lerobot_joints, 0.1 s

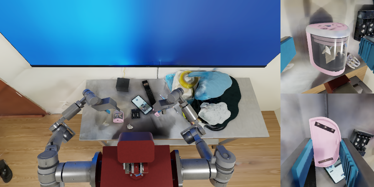R joints 144 -93 53 61 50 -97 21, 410 -147 91, -8 38 -92, -31 87 39, 32. L joints -126 -76 142 -84 -55 80 -47, 421 166 90, -5 -42 -91, 0 -91 42, 74. Camera -36 -6 1311, 44 -2 -90, -2 -100 1
{"right_j1.pos": 143.9, "right_j2.pos": -93.2, "right_j3.pos": 52.7, "right_j4.pos": 60.9, "right_j5.pos": 50.0, "right_j6.pos": -96.7, "right_j7.pos": 21.1, "right_grip.pos": 43, "left_j1.pos": -125.9, "left_j2.pos": -76.1, "left_j3.pos": 142.4, "left_j4.pos": -83.8, "left_j5.pos": -55.0, "left_j6.pos": 80.1, "left_j7.pos": -46.9, "left_grip.pos": 100}

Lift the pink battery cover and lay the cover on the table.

{"right_j1.pos": 142.5, "right_j2.pos": -93.9, "right_j3.pos": 55.4, "right_j4.pos": 59.5, "right_j5.pos": 53.2, "right_j6.pos": -95.9, "right_j7.pos": 23.8, "right_grip.pos": 35, "left_j1.pos": -125.9, "left_j2.pos": -76.1, "left_j3.pos": 142.4, "left_j4.pos": -83.8, "left_j5.pos": -55.0, "left_j6.pos": 80.1, "left_j7.pos": -46.9, "left_grip.pos": 100}
